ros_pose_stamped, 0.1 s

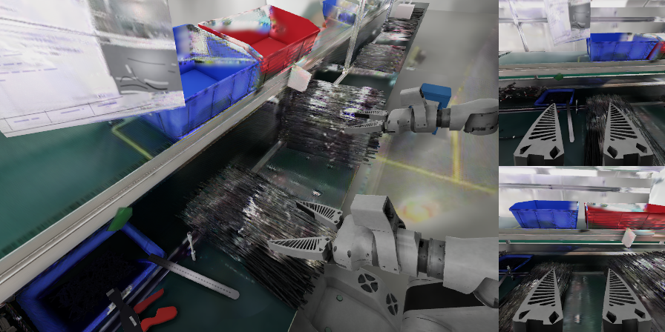R 357 -262 384, 94 0 -35, 0 -100 1, 119. L 356 257 380, 93 -1 -37, -2 -100 -2, 119. Base. Camera 247 576 818, 42 -64 -64, -84 -55 0
right_pose: {position: {x: 0.3568, y: -0.2624, z: 0.3836}, orientation: {x: 0.822, y: 0.001, z: 0.570, w: 0.004}}
right_gripper: {position: 0.1190}
left_pose: {position: {x: 0.3557, y: 0.2566, z: 0.3799}, orientation: {x: -0.826, y: 0.013, z: -0.563, w: 0.002}}
left_gripper: {position: 0.1188}
base: {forward: 0.0000, left: 0.0000, turn_left: 0.000}

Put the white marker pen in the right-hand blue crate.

right_gripper: {position: 0.1186}
left_pose: {position: {x: 0.3556, y: 0.2566, z: 0.3799}, orientation: {x: -0.826, y: 0.013, z: -0.563, w: 0.002}}
left_gripper: {position: 0.1187}
base: {forward: 0.0073, left: -0.0068, turn_left: 0.000}
